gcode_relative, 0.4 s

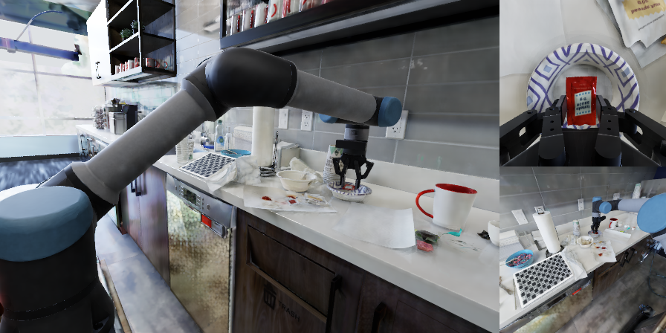R 830 -21 54, 0 0 -100, -29 96 0, 36. Camera 18 -437 287, 62 75 -22, 77 -63 4

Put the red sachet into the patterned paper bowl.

G91 G1 X-0.6 Y0.0 Z-13.6 A0.0 B0.0 C0.0 S0.0
